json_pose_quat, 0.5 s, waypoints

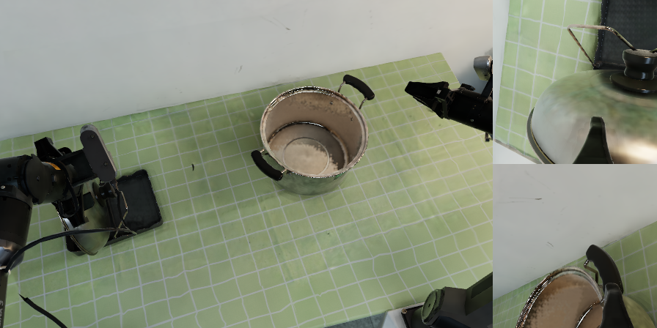R 412 -397 193, 80 49 -34, 8 -65 -75, 41. L 358 263 215, 40 -3 -91, -90 -21 -39, 53. Camera 22 52 831, 44 -11 -89, -24 -97 0
{"right": {"position": [0.412, -0.397, 0.193], "rotation": [0.386, -0.805, 0.156, -0.423], "gripper": 0.041}, "left": {"position": [0.358, 0.263, 0.215], "rotation": [0.117, -0.760, 0.616, -0.170], "gripper": 0.053}}

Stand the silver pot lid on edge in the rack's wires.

{"right": {"position": [0.412, -0.397, 0.192], "rotation": [0.385, -0.805, 0.157, -0.423], "gripper": 0.042}, "left": {"position": [0.314, 0.310, 0.272], "rotation": [0.178, -0.785, 0.549, -0.224], "gripper": 0.054}}
